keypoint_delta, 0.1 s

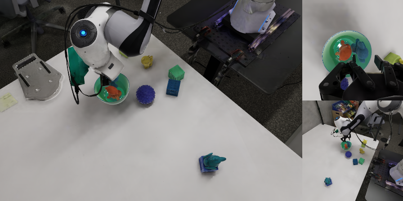R -185 698 463, -5 96 28, -14 -28 95, 52. Camera 826, -1 90 44, 100 1 0

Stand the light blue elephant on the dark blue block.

R501508503499502495498500504
